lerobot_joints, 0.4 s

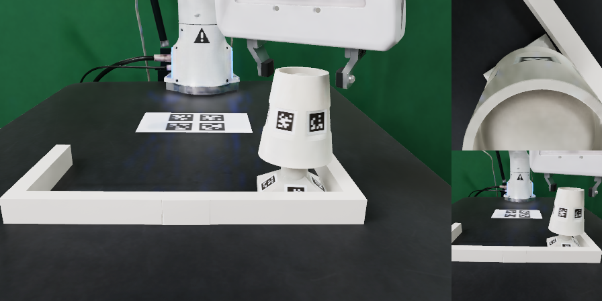R joints 47 39 -46 -105 40 119 66, 602 97 157, -16 13 -98, 64 77 0, 79. Camera 1078 -28 240, -93 8 -35, 8 100 2
{"j1.pos": 47.4, "j2.pos": 38.7, "j3.pos": -45.7, "j4.pos": -105.0, "j5.pos": 40.0, "j6.pos": 118.6, "j7.pos": 66.2, "grip.pos": 99}

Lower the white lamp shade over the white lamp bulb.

{"j1.pos": 50.2, "j2.pos": 33.1, "j3.pos": -49.5, "j4.pos": -104.6, "j5.pos": 35.0, "j6.pos": 113.8, "j7.pos": 69.5, "grip.pos": 100}
